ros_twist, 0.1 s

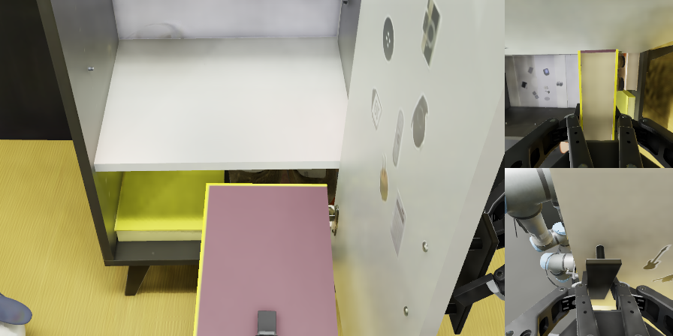R 240 -138 524, -7 76 -64, 100 10 0, 32. L 322 29 294, 100 -1 5, 5 0 -100, 44. Camera -110 38 1013, 70 1 -72, 2 -100 0

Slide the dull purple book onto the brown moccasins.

right_twist: {linear: {x: 0.000, y: 0.000, z: 0.000}, angular: {x: 0.00, y: 0.00, z: 0.00}}
right_gripper: {position: 0.000}
left_twist: {linear: {x: -0.006, y: 0.011, z: 0.018}, angular: {x: 0.00, y: 0.00, z: 0.00}}
left_gripper: {position: 0.004}
